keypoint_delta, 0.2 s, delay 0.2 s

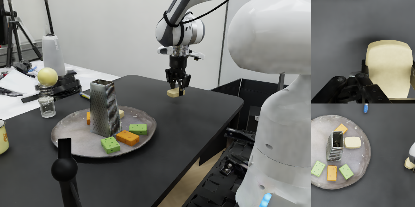R 98 385 1020, 1 100 0, 59 -1 -81, 50. Camera 427, 0 40 92, 100 -1 0

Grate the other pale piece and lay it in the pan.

R433427435507499449467499519
